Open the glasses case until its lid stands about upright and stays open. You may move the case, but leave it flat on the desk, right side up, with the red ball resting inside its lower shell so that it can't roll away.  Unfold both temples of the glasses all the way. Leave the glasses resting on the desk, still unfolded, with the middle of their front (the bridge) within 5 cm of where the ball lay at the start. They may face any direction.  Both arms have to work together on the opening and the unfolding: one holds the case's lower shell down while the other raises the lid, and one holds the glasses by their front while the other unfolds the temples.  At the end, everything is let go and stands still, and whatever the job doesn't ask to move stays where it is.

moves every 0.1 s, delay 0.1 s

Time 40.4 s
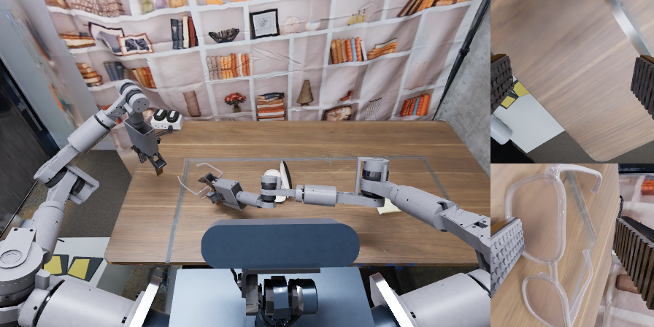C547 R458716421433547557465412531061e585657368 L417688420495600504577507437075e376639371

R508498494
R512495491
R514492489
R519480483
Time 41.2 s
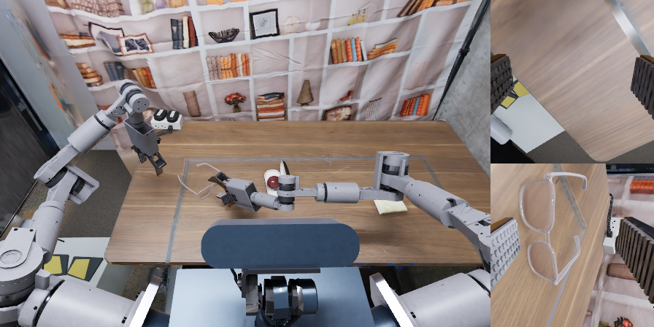C547 R470703411432547557465412531064e598654371 L417688420495600504577507437075e376639371

R502496499
hold
hold
hold
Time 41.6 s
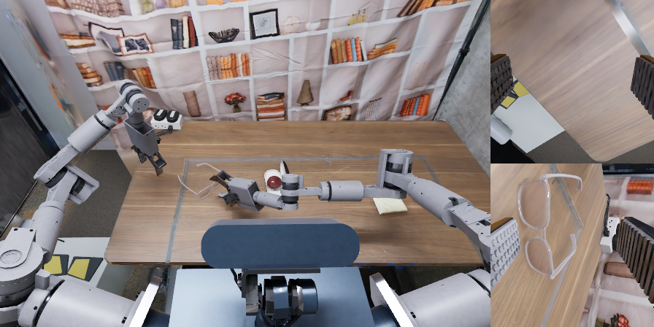C547 R471701410432546557465411531064e600653372 L417688420495600504577507437075e376639371

hold
hold
hold
hold
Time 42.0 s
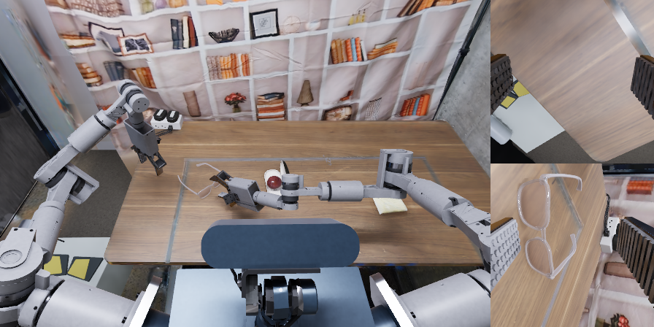C547 R471701410432546557465411531064e600653372 L417688420495600504577507437075e376639371

hold
hold
hold
hold
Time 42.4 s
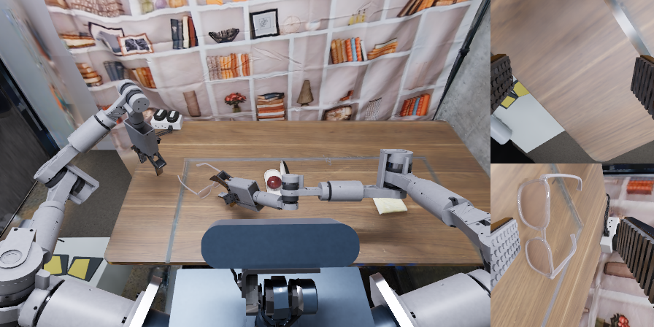C547 R471701410432546557465411531064e600653372 L417688420495600504577507437075e376639371

hold
hold
hold
hold
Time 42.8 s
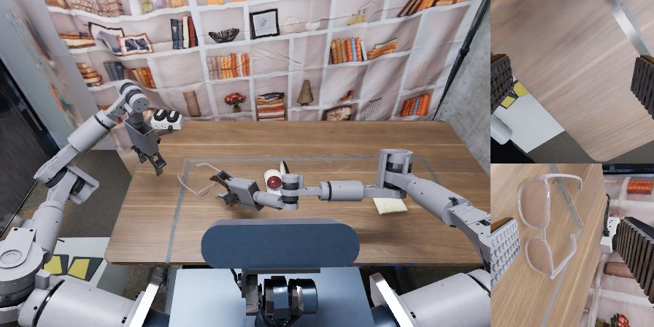C547 R471701410432546557465411531064e600653372 L417688420495600504577507437075e376639371

done
